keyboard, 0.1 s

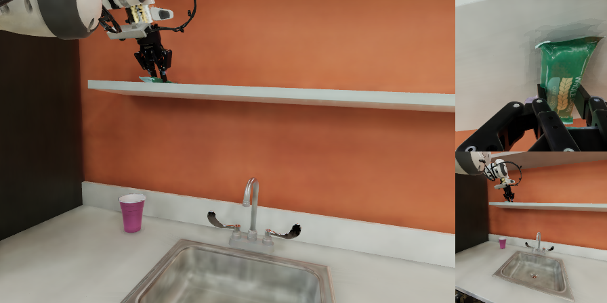R -231 -76 932, 18 91 37, -90 0 44, 34. Camera 458, 1 17 99, 100 -5 0

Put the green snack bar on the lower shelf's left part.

> x34
